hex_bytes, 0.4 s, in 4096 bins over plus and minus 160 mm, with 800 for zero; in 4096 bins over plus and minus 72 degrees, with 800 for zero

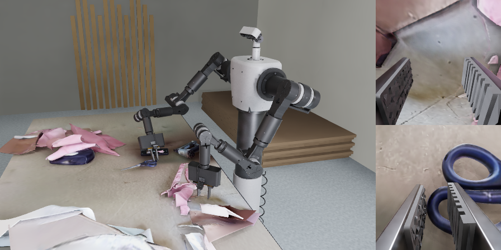R -187 835 1722, 24 81 -53, -91 -1 -42, 17. L 72 804 1296, 0 100 3, -89 -1 46, 41. Camera 874, 0 34 94, 100 0 0

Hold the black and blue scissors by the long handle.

80673883982E7FC7CAFFF80080080080080080081E
